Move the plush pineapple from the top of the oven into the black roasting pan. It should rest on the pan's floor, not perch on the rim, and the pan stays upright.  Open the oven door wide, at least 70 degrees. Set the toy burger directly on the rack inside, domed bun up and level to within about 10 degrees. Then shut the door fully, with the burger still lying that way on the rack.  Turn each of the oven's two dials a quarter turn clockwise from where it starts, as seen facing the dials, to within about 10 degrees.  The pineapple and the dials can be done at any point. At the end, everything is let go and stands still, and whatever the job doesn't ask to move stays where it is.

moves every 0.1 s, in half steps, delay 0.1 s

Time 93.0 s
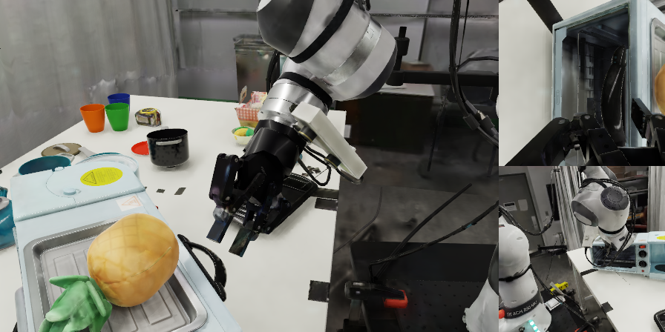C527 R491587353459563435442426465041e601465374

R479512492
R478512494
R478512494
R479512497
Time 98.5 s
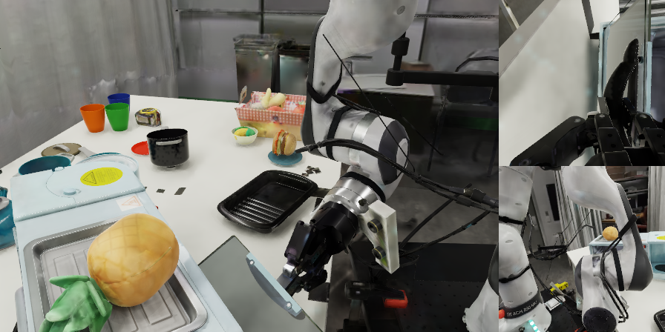C527 R509615365439530426474405482019e549482376

R499508497
R497506496
R497502496
R495498496
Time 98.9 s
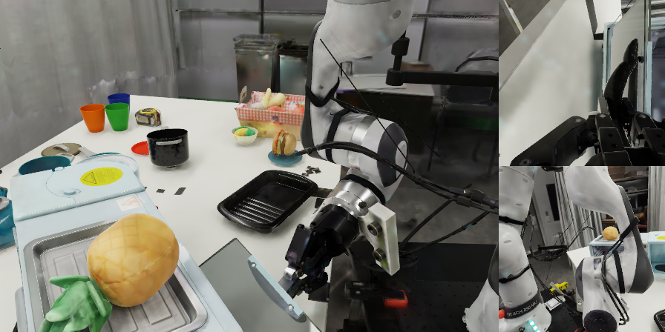C527 R510617365440531426473405482017e547483377

R495494496
R494492495
R494492495
R494492495496500498514
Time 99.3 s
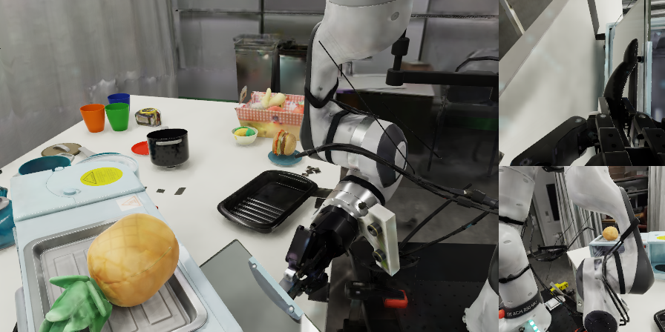C527 R510617365440531426473405482017e547483377

R494492495496500498507
R494492495496500498507
R494488495
R492486494
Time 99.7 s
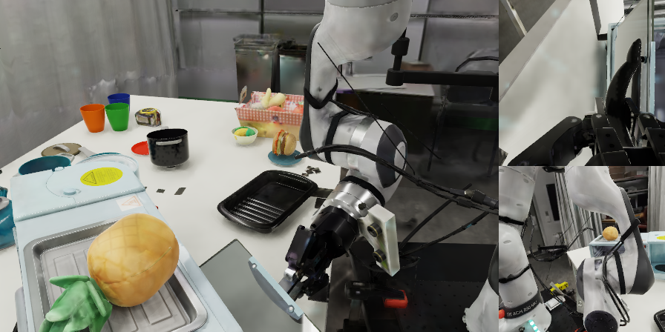C527 R510618366440532426473406482024e547483377

R492486494
R492486494
R492486494
R492486494
R492486494
R492486494
R510476516
R529466538
R532464544
R531428539504502486540
R521394525512506475540
R501360494519504465540e887364498
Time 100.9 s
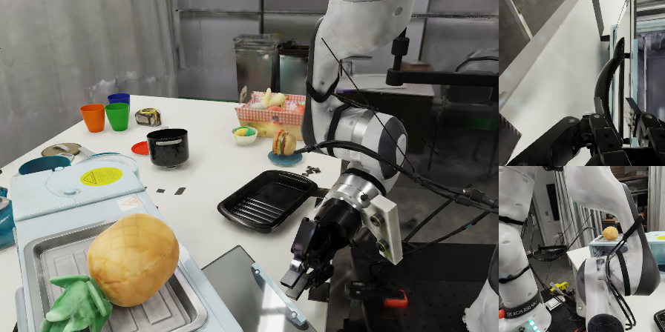C527 R514617372445538426466408478037e555479378

R490366469514506475533e857388501
R472338447516506481524e904430506
R462344449507508499514
R456358457502506514500
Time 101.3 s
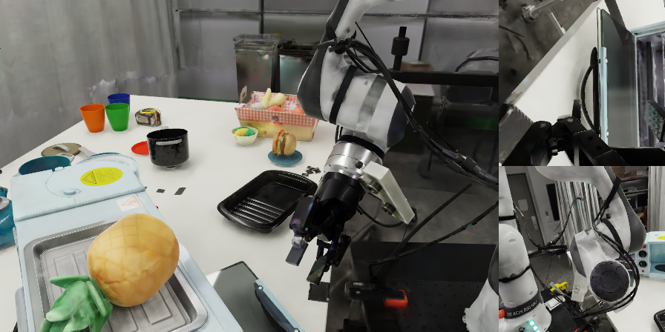C527 R516610372457558431445422469071e583468376

R459352456506506505500
R483364452513506486500
R493374444519508469500e715538437
R492374441524514463500
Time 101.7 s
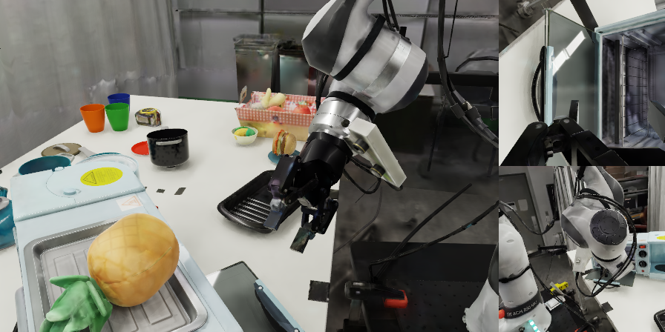C527 R508590367459563434442426465071e612467373

R492388446524522463500
R495406449524528463500
R494426455522532462500
R491438458522536462500
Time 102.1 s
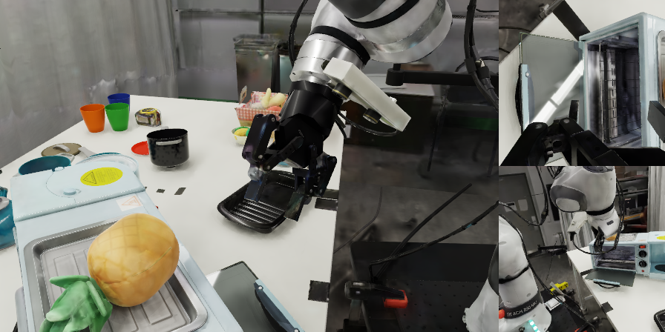C527 R504574358466578448426444463071e628470363

R487448461520538463500
R487456461517540464500
R487462463517540464500
R486468465514542465500
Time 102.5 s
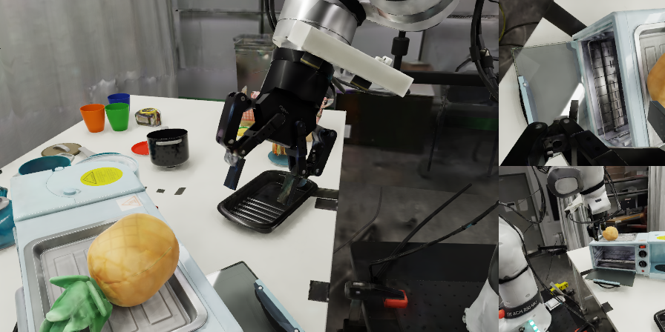C527 R499566351470588463412460474071e630471354

R485472466516544466500
R482478467516546466500
R481482469516546466500
R479484468515546467500
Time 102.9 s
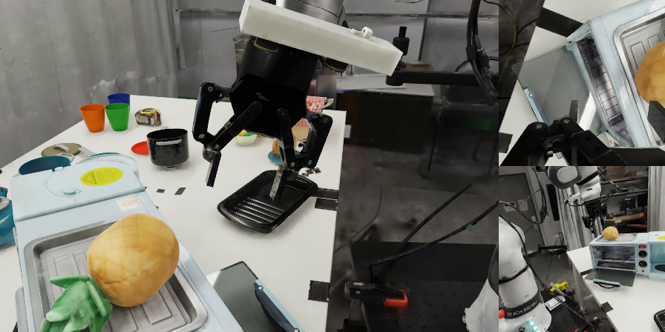C527 R495561344476594477404474492071e627471348

R477484469515546467500
R474482470515548467500
R465480466515548467500
R458478463516548466500
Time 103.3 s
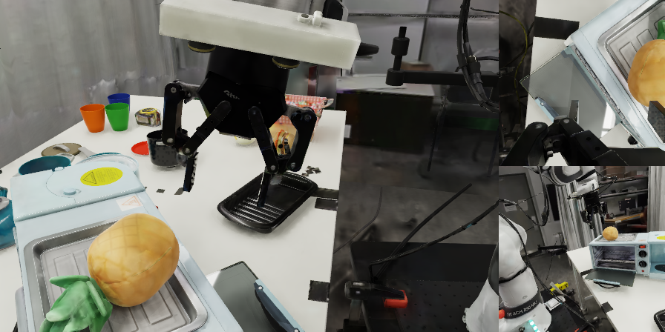C527 R491559338483598488402484510071e620470344

R444480459513542468500
R434482456511538472500
R430486461507532475500
R427490463505522480500
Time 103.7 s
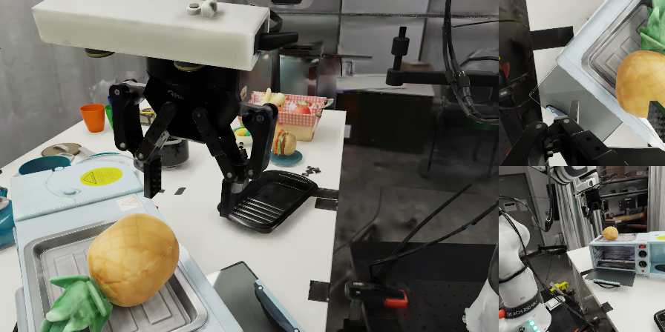C527 R484556330492600498405493529071e606467343

R421494465502514486500
R422498468501510487500
R439500478501506489500
R449500483501506489500
